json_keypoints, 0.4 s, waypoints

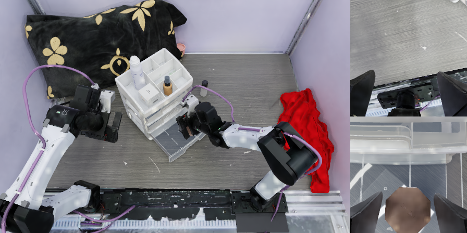R 310 -50 57, 61 53 -59, 65 -76 -1, 73. L 199 246 192, 41 -11 -91, -26 -97 0, 87. Camera -174 -10 966, 49 1 -87, -1 -100 -1
{"right": {"points": [236.8, -113.7, 127.1, 280.2, -14.8, 57.2, 340.6, -85.4, 56.5]}, "left": {"points": [150.7, 259.4, 300.5, 185.5, 194.6, 191.6, 213.3, 298.1, 191.7]}}

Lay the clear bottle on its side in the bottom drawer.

{"right": {"points": [245.2, -126.2, 192.9, 290.7, -19.0, 138.9, 352.7, -85.5, 135.6]}, "left": {"points": [150.6, 259.4, 300.5, 185.5, 194.2, 191.6, 213.6, 298.5, 191.8]}}
